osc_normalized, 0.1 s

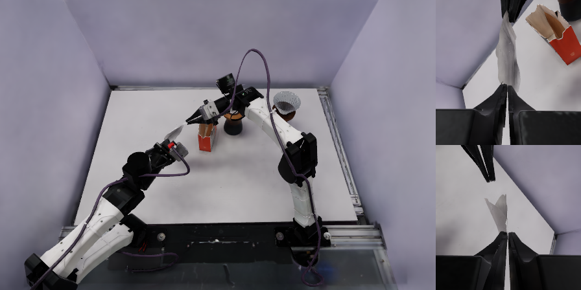R 343 108 268, -35 91 -24, 66 42 63, 1. L 272 181 246, 90 -40 -16, -41 -65 -64, 0. Camera -164 13 953, 51 -1 -86, -1 -100 0

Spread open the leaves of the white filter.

[0.000, 0.000, 0.000, 0.000, 0.000, 0.000, 0.99, -0.001, 0.014, -0.011, -0.016, -0.004, 0.010, 1.00]
